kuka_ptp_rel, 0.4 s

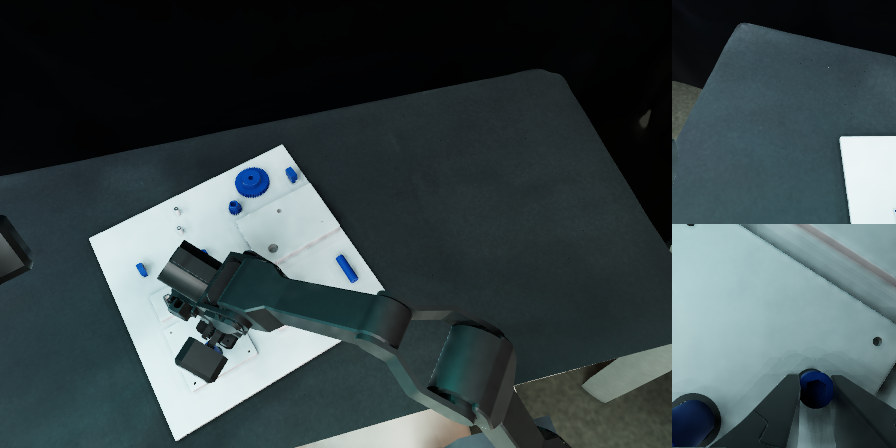R joints 50 120 87 -33 0 0, 311 121 36, 25 30 -92, 77 -64 0, 9. L joints 19 73 77 -42 1 0, 353 368 294, 75 24 -62, 31 -95 1, 86. Camera 20 -1 807, 47 -10 -88, -23 -97 -2

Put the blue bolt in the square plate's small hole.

R: PTP_REL {A1 -0.05, A2 -0.15, A3 0.07, A4 -0.08, A5 0.11, A6 -0.16}
R: GRIP(20.2)
